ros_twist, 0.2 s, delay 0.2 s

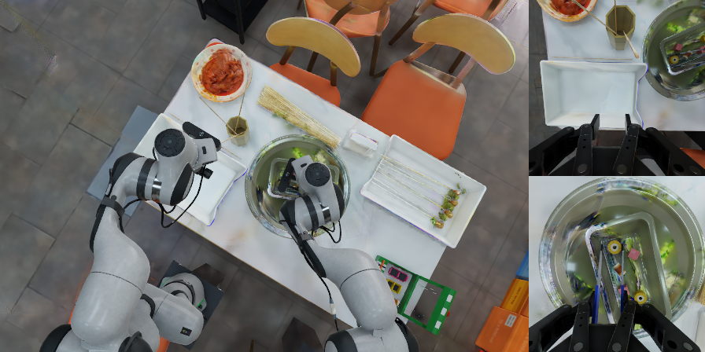R 545 97 88, -2 -1 -100, 99 15 -2, 46. L 400 431 279, -1 0 -100, 0 -100 0, 45. Camera 352 144 1475, 12 8 -99, 52 -85 0

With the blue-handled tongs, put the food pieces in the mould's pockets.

right_twist: {linear: {x: 0.000, y: -0.001, z: -0.006}, angular: {x: 0.00, y: 0.00, z: 0.00}}
right_gripper: {position: 0.045}
left_twist: {linear: {x: 0.000, y: 0.000, z: 0.000}, angular: {x: 0.00, y: 0.00, z: 0.00}}
left_gripper: {position: 0.045}
